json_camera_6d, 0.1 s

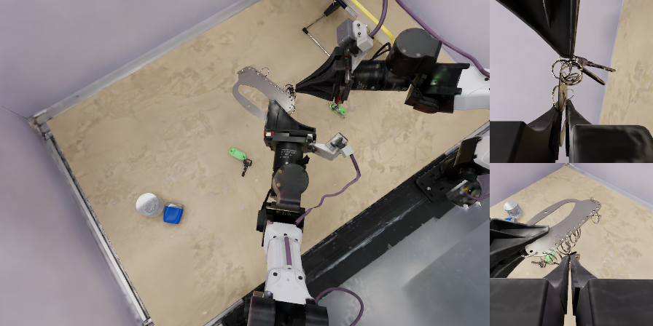R 118 -161 631, -99 -6 16, 11 -93 35, 2. L 66 -121 635, 12 -97 22, 20 25 95, 5. Camera 809, 0 -24 -97
{"right": {"position": [0.118, -0.161, 0.631], "rotation": [-0.130, -0.365, -0.922, 0.110, -0.929, 0.353], "gripper": 0.002}, "left": {"position": [0.066, -0.121, 0.635], "rotation": [0.972, 0.072, -0.222, 0.199, 0.245, 0.949], "gripper": 0.005}}

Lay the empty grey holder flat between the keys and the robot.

{"right": {"position": [0.115, -0.164, 0.623], "rotation": [-0.087, -0.361, -0.929, 0.096, -0.931, 0.353], "gripper": 0.000}, "left": {"position": [0.058, -0.120, 0.638], "rotation": [0.975, 0.043, -0.216, 0.198, 0.261, 0.945], "gripper": 0.000}}
